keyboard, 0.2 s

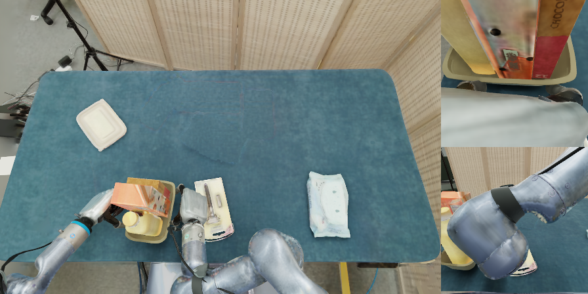R -153 800 119, -78 63 -4, 2 9 100, 81, tips -21 85 124, -40 156 130, -35 78 85, -49 75 73, -66 69 67. L -280 801 112, 67 72 -16, 17 5 98, 82, tips 0 83 126, 19 154 138, 23 79 99, 39 77 85, 54 69 73. Camera 849, -1 93 37, 100 1 0

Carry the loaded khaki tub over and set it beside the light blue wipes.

R> x1 L> x2
